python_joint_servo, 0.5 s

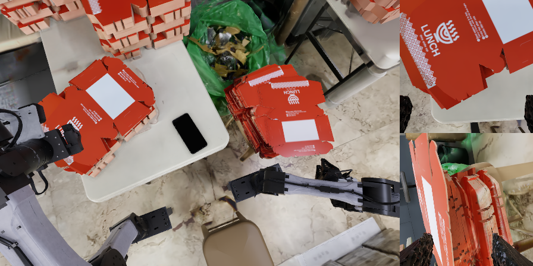R joints -120 155 78 -32 -61 -22, -32 -578 11, 83 -30 -46, -43 17 -89, 50. L joints 13 77 100 -83 7 11, 279 277 471, 49 1 -87, 0 -100 0, 94. Camera 42 -11 984, 25 -9 -96, -34 -94 0
right.servo_j([-2.102, 2.714, 1.354, -0.553, -1.069, -0.381])
right.gripper.move(0.050)
left.servo_j([0.228, 1.344, 1.737, -1.450, 0.114, 0.190])
left.gripper.move(0.094)

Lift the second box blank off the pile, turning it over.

right.servo_j([-2.100, 2.714, 1.356, -0.565, -1.092, -0.389])
